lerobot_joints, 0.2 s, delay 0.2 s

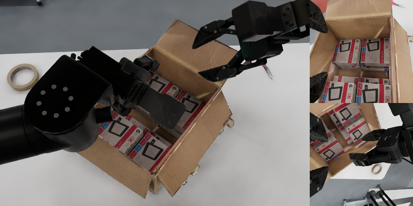R joints -56 -58 37 -113 -12 30 71, 517 -155 338, 28 61 -74, 90 8 42, 50. L joints -85 27 -89 -110 -18 41 -67, 524 -35 236, 41 -23 -88, -63 62 -46, 77. Camera 156 -13 838, 48 -7 -88, -14 -99 0
{"right_j1.pos": -55.9, "right_j2.pos": -58.3, "right_j3.pos": 37.2, "right_j4.pos": -112.6, "right_j5.pos": -12.4, "right_j6.pos": 29.5, "right_j7.pos": 71.0, "right_grip.pos": 53, "left_j1.pos": -85.3, "left_j2.pos": 26.8, "left_j3.pos": -89.3, "left_j4.pos": -110.0, "left_j5.pos": -17.6, "left_j6.pos": 40.6, "left_j7.pos": -67.4, "left_grip.pos": 81}

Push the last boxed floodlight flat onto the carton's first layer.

{"right_j1.pos": -55.9, "right_j2.pos": -58.3, "right_j3.pos": 37.2, "right_j4.pos": -112.6, "right_j5.pos": -12.4, "right_j6.pos": 29.5, "right_j7.pos": 71.0, "right_grip.pos": 53, "left_j1.pos": -88.1, "left_j2.pos": 28.9, "left_j3.pos": -86.3, "left_j4.pos": -116.4, "left_j5.pos": -17.1, "left_j6.pos": 43.6, "left_j7.pos": -72.5, "left_grip.pos": 83}
